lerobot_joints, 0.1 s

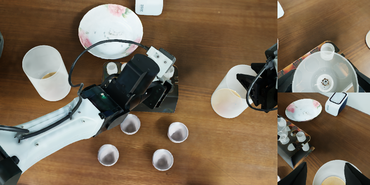R joints -31 73 55 -40 -54 -49, 319 -273 229, 67 55 -49, 62 -79 -4, 44. L joints -46 95 59 -2 -6 -4, 343 -68 151, 62 -47 -63, -61 -79 -1, 66. Camera 4 3 856, 38 -4 -92, 1 -100 4
{"right_j1.pos": -30.9, "right_j2.pos": 72.6, "right_j3.pos": 54.5, "right_j4.pos": -40.0, "right_j5.pos": -54.4, "right_j6.pos": -48.9, "right_grip.pos": 45, "left_j1.pos": -46.4, "left_j2.pos": 95.4, "left_j3.pos": 58.8, "left_j4.pos": -2.1, "left_j5.pos": -6.5, "left_j6.pos": -4.4, "left_grip.pos": 67}

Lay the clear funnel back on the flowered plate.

{"right_j1.pos": -30.9, "right_j2.pos": 72.6, "right_j3.pos": 54.5, "right_j4.pos": -40.0, "right_j5.pos": -54.4, "right_j6.pos": -48.9, "right_grip.pos": 45, "left_j1.pos": -46.4, "left_j2.pos": 94.6, "left_j3.pos": 60.3, "left_j4.pos": -4.4, "left_j5.pos": -6.5, "left_j6.pos": -4.5, "left_grip.pos": 63}
